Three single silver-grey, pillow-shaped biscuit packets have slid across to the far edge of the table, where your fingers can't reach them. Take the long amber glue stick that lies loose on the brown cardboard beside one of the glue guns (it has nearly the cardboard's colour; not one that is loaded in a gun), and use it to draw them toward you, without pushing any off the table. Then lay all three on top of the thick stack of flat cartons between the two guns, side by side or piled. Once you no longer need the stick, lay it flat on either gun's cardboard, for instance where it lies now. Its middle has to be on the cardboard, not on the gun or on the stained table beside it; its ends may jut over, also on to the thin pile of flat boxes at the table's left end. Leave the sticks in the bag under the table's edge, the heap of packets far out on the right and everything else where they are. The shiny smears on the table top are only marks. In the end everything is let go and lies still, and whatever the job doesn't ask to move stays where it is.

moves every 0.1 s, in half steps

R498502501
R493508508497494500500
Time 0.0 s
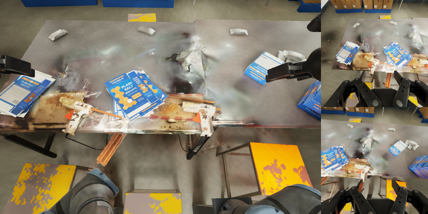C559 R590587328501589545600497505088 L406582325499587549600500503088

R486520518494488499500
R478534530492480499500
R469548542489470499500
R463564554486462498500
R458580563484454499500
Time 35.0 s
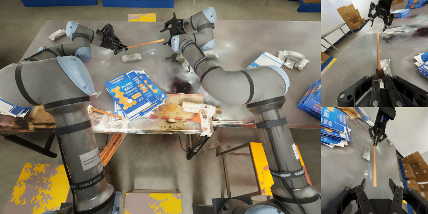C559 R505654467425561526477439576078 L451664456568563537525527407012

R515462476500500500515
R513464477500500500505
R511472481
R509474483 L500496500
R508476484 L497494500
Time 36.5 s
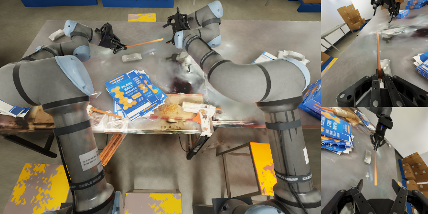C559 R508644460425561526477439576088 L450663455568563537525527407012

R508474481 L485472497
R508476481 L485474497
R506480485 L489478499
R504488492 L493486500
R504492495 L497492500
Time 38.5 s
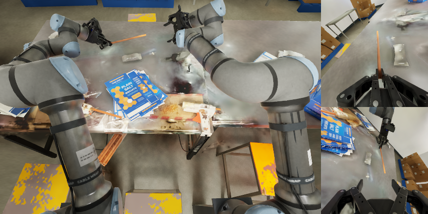C559 R509641457425561527477439576088 L425663465552571547540528413012

L292532561494446522490
L228528566497428525490
L289522547497444520490
L219516547501424524490
L280512533502440519490
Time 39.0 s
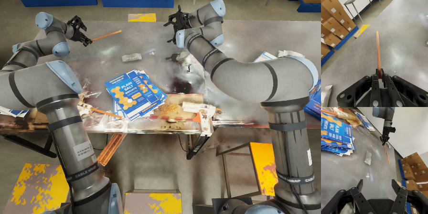C559 R509641457425561526477439576088 L385666475522578559564534431012

L214502525504422522490
L280502515505438516490
L222490502509422518490
L286492498508440514490
L240482483515426516490
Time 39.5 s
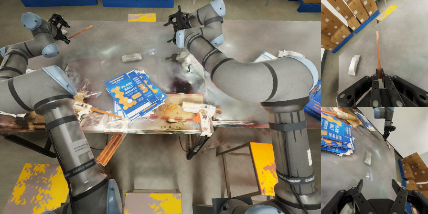C559 R509641457425561526477439576088 L348665478492576564581543459012

L218472465518418517490
L270478467515432513490
L271472454518430514490
L299474452519438511490
L337478456516450511490
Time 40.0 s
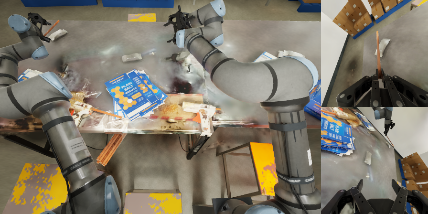C559 R509641457425561526477439576088 L312660473463569563586551494012

L386488467512464506490
L430496478508478504490
L463502488504488502490
L482506493501494502490
L492508496
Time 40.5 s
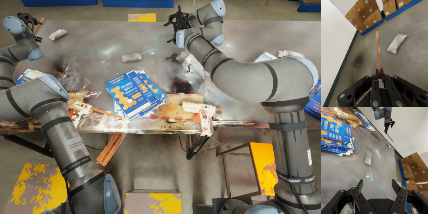C559 R509641457425561526477439576088 L301658470454565561585553507012

L496510498
L499510498
L500508500
L500504500
hold
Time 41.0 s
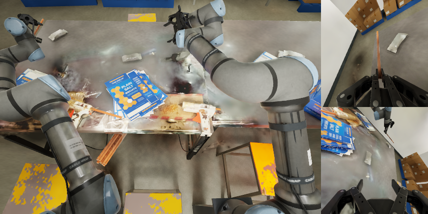C559 R509641457425561526477439576088 L301659469454565560584553507012

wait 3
L497500502500504500490
L492502503500508500490
L487502503500512500490
L484504502500512500490
L482504503500514500490
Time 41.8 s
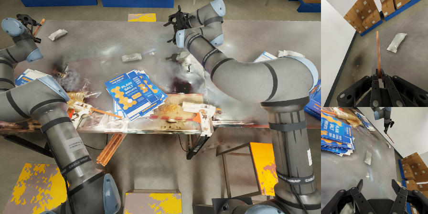C559 R509641457425561526477439576088 L299659470456565562585553504012

L482504503502514499490
L481504505502514499490
L480506503502514499490
L482514503500514500490
L484524502500512500490
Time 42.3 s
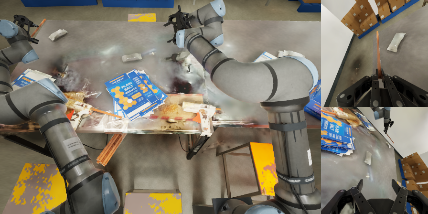C559 R509641457425561526477439576088 L297660470461565565585553498012

L490532500500508500490
L493538500
L497540500
L498540501
L498542501
